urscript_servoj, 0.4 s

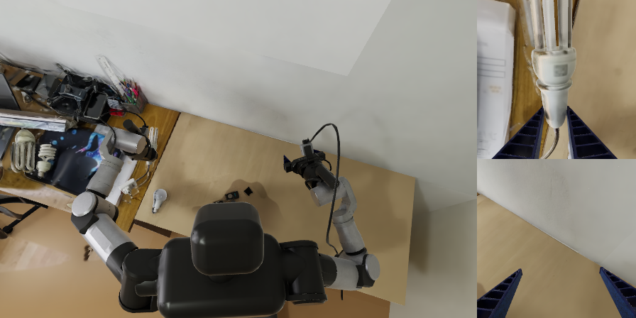R joints 1 -48 -12 -128 -50 60 -84, 440 -312 197, 79 22 -58, 27 -96 0, 103. L joints -61 58 -46 -68 72 80 77, 481 331 100, 15 -2 -99, -14 -99 0, 31. Camera 14 -45 1299, 35 -2 -94, -6 -100 0
servoj([0.0163, -0.8445, -0.2109, -2.2283, -0.8741, 1.0454, -1.4746]) # right
rq_move(0) # right
servoj([-1.0560, 1.0129, -0.8001, -1.1837, 1.2645, 1.4009, 1.3499]) # left
rq_move(179) # left

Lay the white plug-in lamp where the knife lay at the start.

servoj([-1.0502, 0.9838, -0.8288, -1.3713, 1.2265, 1.4247, 1.2241]) # left
rq_move(225) # left
